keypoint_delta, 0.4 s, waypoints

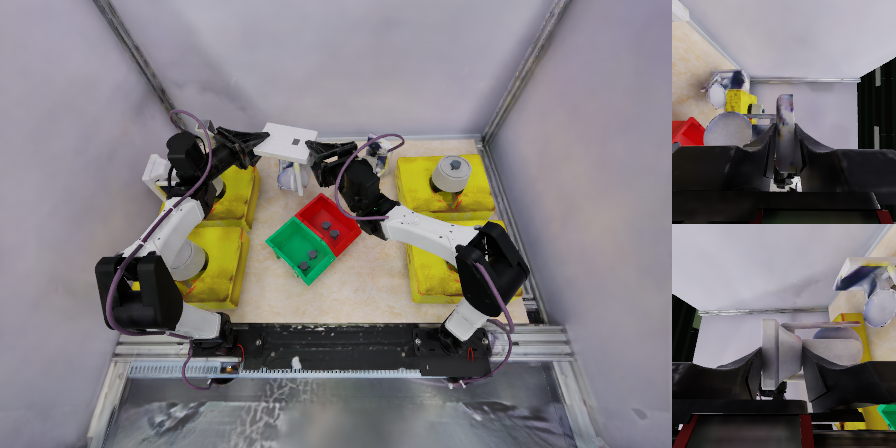R -76 545 519, -43 0 90, -3 100 -1, 55. L -197 526 547, 63 3 78, 3 -100 1, 24. Camera 857, -3 87 49, 100 3 0

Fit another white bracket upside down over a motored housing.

R501500499499539499502458501 L500500500501474500499526500
